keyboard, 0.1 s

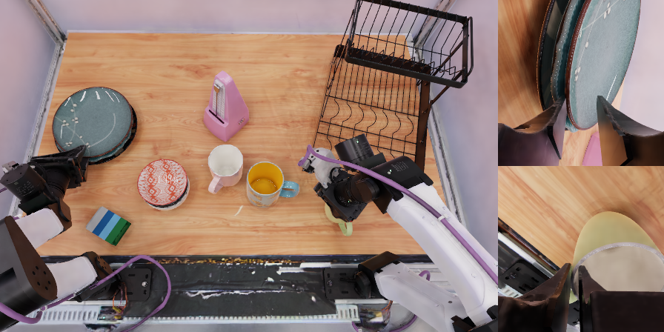R 213 722 182, -24 96 12, 66 7 75, 6. L -415 759 337, -17 47 87, 5 -87 48, 29. Camera 819, 2 93 37, 100 -2 0

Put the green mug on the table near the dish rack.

R> x6
